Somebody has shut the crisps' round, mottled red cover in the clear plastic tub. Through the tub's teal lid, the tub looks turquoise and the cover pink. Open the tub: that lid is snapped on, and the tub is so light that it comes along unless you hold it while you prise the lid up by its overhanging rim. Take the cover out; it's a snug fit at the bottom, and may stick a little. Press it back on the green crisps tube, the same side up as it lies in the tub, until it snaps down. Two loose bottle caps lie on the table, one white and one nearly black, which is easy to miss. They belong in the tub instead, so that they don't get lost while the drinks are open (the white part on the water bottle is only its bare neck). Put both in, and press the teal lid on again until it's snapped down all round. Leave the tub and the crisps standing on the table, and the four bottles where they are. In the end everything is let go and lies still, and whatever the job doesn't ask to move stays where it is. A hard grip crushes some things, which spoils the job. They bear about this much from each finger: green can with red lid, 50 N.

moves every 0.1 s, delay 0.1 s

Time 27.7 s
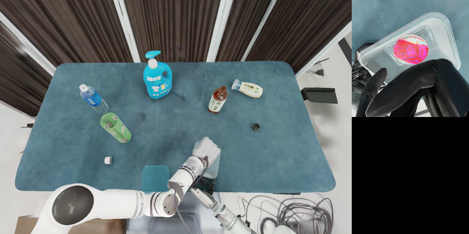C565 R530687269518556581402504520075e577623216 L532673282522595478569501572072e451587245

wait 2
L500508501
L500517501501501499500
L499524499
L499525498
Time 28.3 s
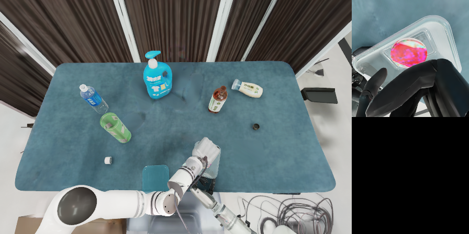C565 R530687269518556581402504520075e577623216 L533678282523595479570499572072e451591244

L499523499
L499523498
L499514498499500501475e507506495
L500506498499500501475e505499499
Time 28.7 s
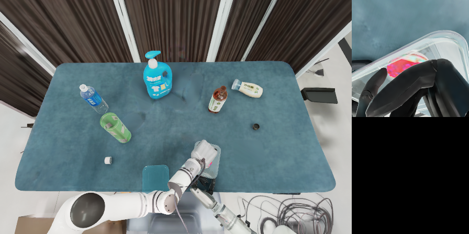C565 R530687269518556581402504520075e577623216 L533686282523595478569500572067e452597241

L500501501500500501490
L499501500500500500491
L500501499500500500491
hold
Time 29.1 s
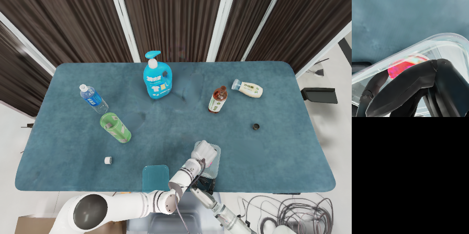C565 R530687269518556581402504520075e577623216 L533686282522595479569500572066e453597241

hold
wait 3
L500494499
L500488499
L500469501
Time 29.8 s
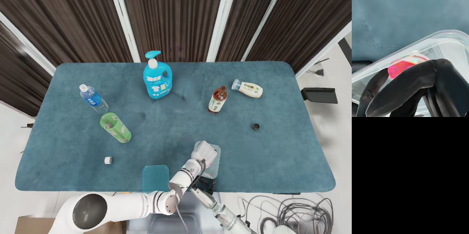C565 R530687269518556581402504519075e577623216 L533685281522595478570501571066e453593242

L499453504
L492448509
L483452511
R500500500500500500514 L467459516
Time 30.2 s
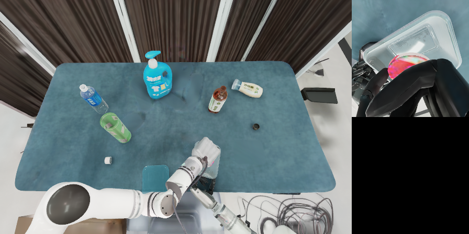C565 R530687269518556581402504519075e577623215 L529667282522595478570501571066e446580247

R500500500500500500507e505500494 L456463519499499499490
R500500500500500500528e506500494 L447468521e451461503
R503501501500501500524 L445469521499500500490e451462497
R497500484500500500514 L444471521
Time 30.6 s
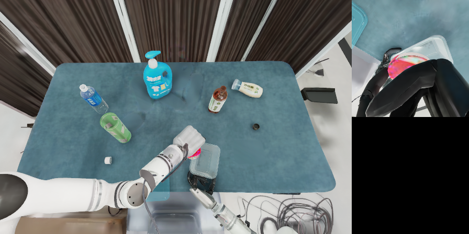C565 R530687270519556581402504520092e579623214 L510653288522594476570502571066e429565248

R491499467500500500505 L444471521499500501490
R488485465 L445473519
R491470473 L445473518
R508460488494504505500 L442476517
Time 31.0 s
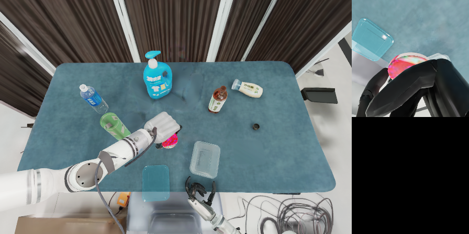C565 R527682258520555581402505520094e583620213 L487642296522594474570503571066e410555242

R521458498490507507500e541466510 L441477518
R541464509485515510493e545460506 L440479520502500500490
R553473512479520513493 L440480519
R559478518478521513490 L439482517502499500490
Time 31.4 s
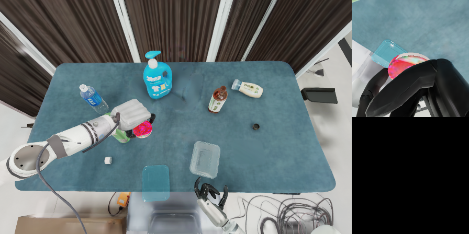C565 R543670258525576560408500538094e597605219 L463634303522594475570502571066e394554231

R557477522479521513492 L439483517
R553481532481520514491 L443487515501499500490
R548484541482520514494 L448489514502499500490e483518486
R539488546488519514494 L468505508e488523493
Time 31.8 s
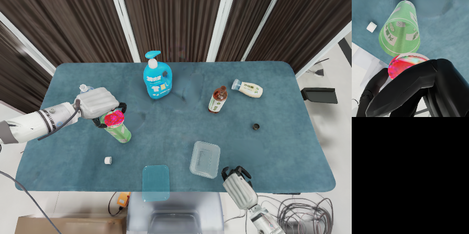C565 R567666269522595523425501566079e605583225 L440628310523595478569500572066e385558224

R530490545494519516500 L482522504
R527496547495519516494 L496517499
R527497552495520516495 L498504500
R526498558495519516494 L499498502
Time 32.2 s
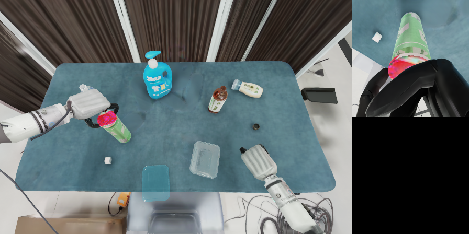C565 R581666286503600507451495587070e604570230 L436634310522595478569500572066e383564223

R525500560495519516500 L498499501
R526501563495519516494 L498499501
R525502562494519517500 L498499501
R523505556494519516495 L499499501
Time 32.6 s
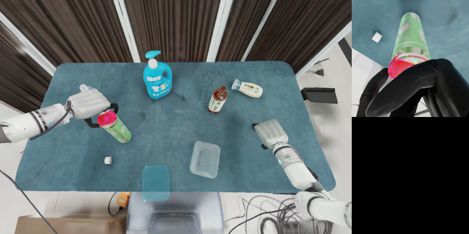C565 R592668310478598501482495598060e600568234 L436634310522595478569500572066e383564223

R521507550493518515500
R511521532496509509500
R506531517
R500526502
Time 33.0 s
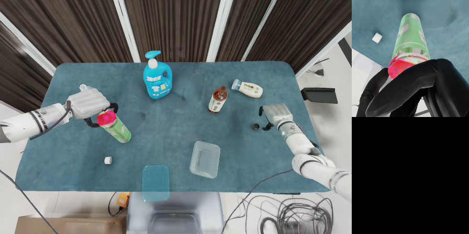C565 R598675324465594500498499600057e596575238 L436633310522595479569500572066e383564223

R501509500
R502497503
R501498501
hold
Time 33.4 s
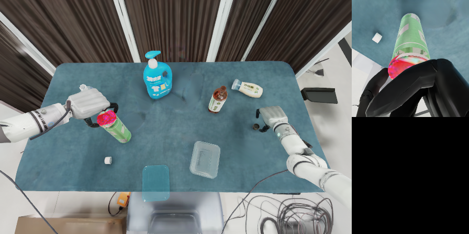C565 R598678324465594500498500600057e595580238 L436633310522595479569500572066e383564223

hold
hold
hold
hold
